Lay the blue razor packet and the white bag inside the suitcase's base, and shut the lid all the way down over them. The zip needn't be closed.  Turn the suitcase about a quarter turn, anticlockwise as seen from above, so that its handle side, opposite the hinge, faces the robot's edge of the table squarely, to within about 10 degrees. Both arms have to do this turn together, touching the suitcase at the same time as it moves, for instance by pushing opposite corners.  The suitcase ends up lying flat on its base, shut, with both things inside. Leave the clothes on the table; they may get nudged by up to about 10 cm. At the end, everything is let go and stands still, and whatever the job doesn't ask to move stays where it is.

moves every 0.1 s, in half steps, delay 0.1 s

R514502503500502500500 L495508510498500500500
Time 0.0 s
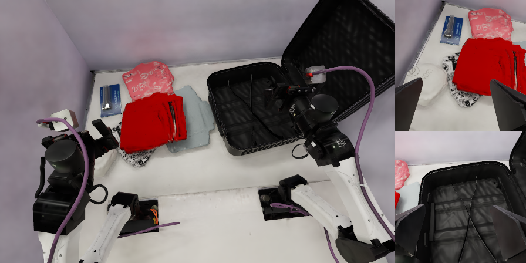C562 R564636363482513598598512517095 L420634323470528591594493534095

R528502504498504500500 L491514519496500500500
R566506509496510498500 L478536551490502499500
R589510510496512498500 L476546583488510499500
R620510500496512498500 L469562620482518497493
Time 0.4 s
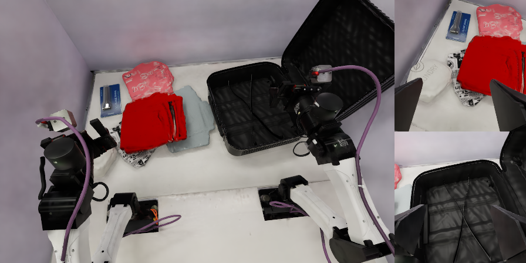C562 R575637364492514599599513506095 L414640325463535586591493542095

R631508489496510498500 L468570644482524497493
R629508467496506498500 L465570656484526497491
R618506454498500500500 L459566655488524499500
R601500433504496500500 L451556653492520501494
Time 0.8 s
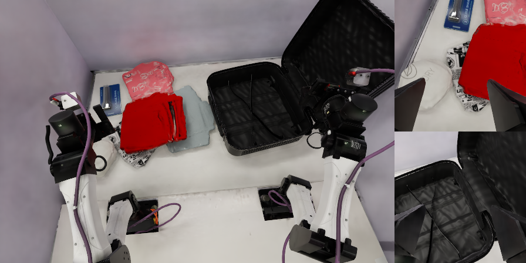C562 R604638360513517598598513484095 L408657345472554580593495536085

R592494420506496500500 L443554648494516504500
R584492422510498503500 L441550648494514504494
R581494432512498507500 L437536650498514506500
R573502487511496515500 L433524658502512506493
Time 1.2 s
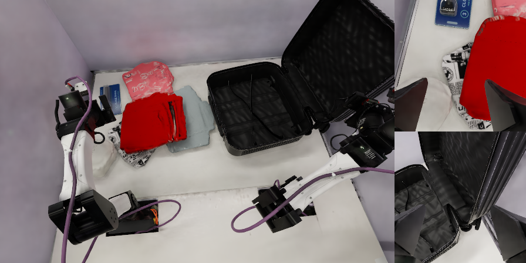C562 R626638345528515595594517469095 L400675365479568570595496532079

R570508537511496519500 L431530656500512506500
R546506561509492515500 L433540654494512504494
R536498553509498511500 L433548650492512503500
R524488526508504503500 L434554644488510503494
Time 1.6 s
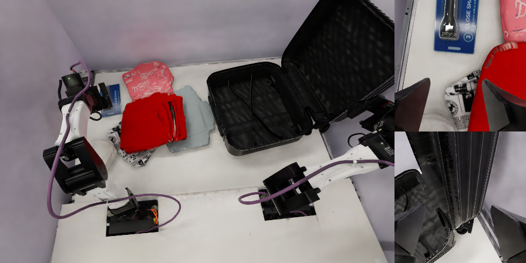C562 R637644351525517595591530471095 L390686388482573566596498529072

R509476511508504497500 L436562634484510501500
R502480506506502496500 L446562614480510499494
R498486506 L451560597478508496500
R496488506 L468544558480508497500
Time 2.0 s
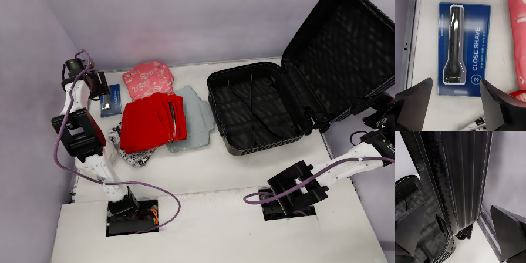C562 R638642351527514595591530470095 L380698411484578560597500526065

R496490506 L480528533484506497500
R496492506 L494512502488506497500
R496494502 L496496494494504498500
R498496500 L499490492
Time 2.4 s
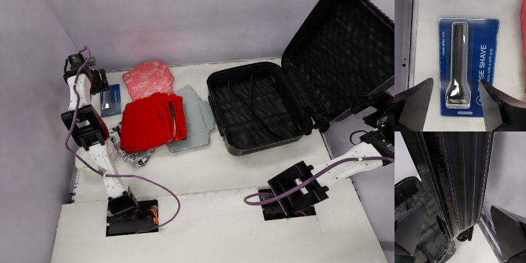C562 R638641352527513595591530470095 L378703415486582555597500524065

L496488496
L496486500
L496486502
L496486502
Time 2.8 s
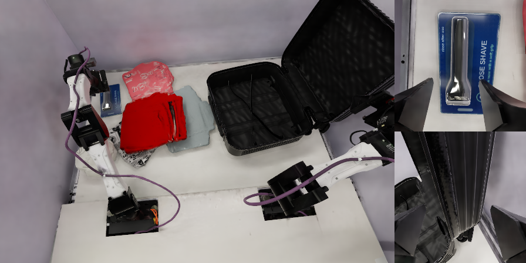C562 R638641352527513595591529470095 L378703414487583554597500524065

L498490502
L500494502
L502494502
L502496502
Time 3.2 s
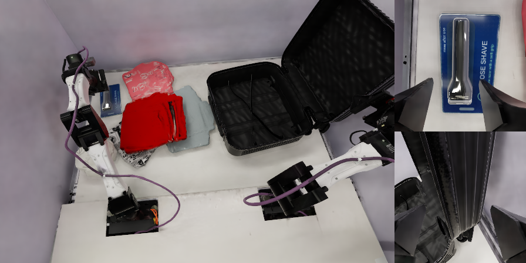C562 R638641352527513595591529470095 L377702414487583555597500523065

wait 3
L502512504
L502524506
L503544512500502500500
L505560516
L505572516
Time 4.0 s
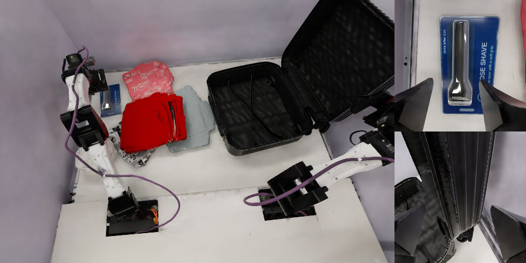C562 R638641352527513595591529470095 L377703415487582556597500523065

L503566514
L503560512498502500500
L503550512
L503546510
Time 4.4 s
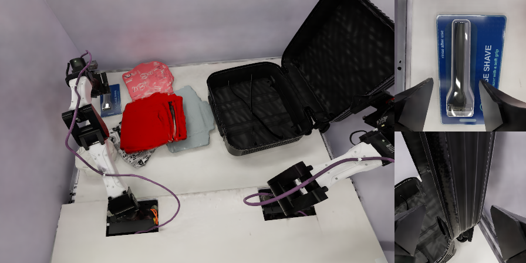C562 R638641352527513595591529470095 L376709416487583555597500523065

L505546508
L506544506
L506544504
L508544505
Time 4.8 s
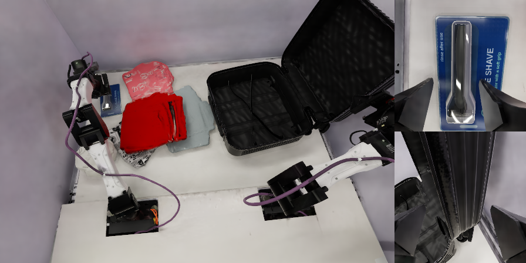C562 R638641352527513595591529470095 L376712417487582555597500523065

L508546505
L506540504
L506534504
L506532504
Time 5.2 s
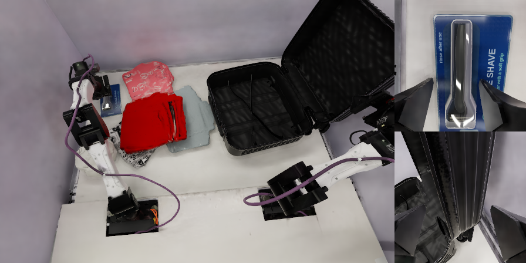C562 R638641352527513595591529470095 L376714416487582555597500523065

L508530505498502500460
L508528503498502500460
L508528503498502500460
L506528502498502500463
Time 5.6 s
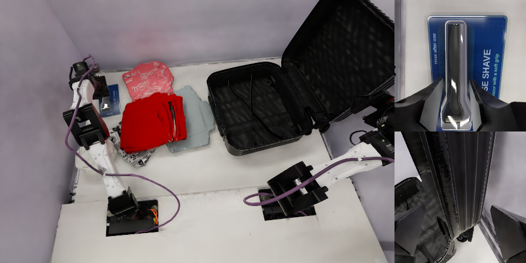C562 R638641352527513595591529470095 L376714417487582556597500523038

L506528500498502500463
L506528496496502500463
L509528493494502500490
L509528489492500497490
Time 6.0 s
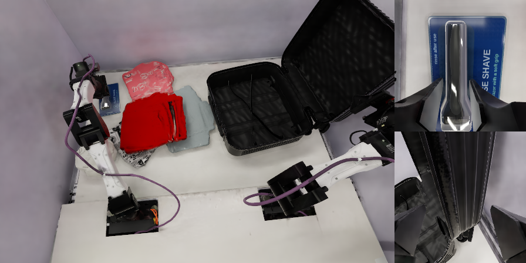C562 R638641352527513595591529470095 L376714419487580559598500522038

L509528487490500497490
L509528485490500497490
L509528485490500497490
L509526485490500497490
L507526484490500497490
L507526484490500497490
L509526485490500497490
L509526485490500497490
L507526484490500497490
L507526484490500497490
L507526484490500497490
L507512484490500497490
L507500484490500497490
L509460485496502500490
L509420485500504500490
L509366485508508501490
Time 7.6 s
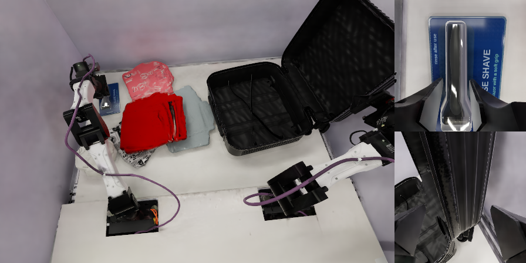C562 R638641352527513595591529471095 L376714419487580559598500522038

L511314487516510503490
L537268489528518504490
L561226494540522507490
L613236488542532505490
